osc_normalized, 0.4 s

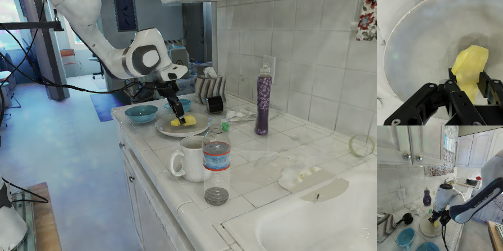R 622 129 45, 27 -8 -96, 26 97 -1, 32. Camera 168 -688 405, 47 79 -38, 85 -53 -6

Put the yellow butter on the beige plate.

[0.001, 0.000, -0.036, 0.000, 0.000, 0.000, 0.28]
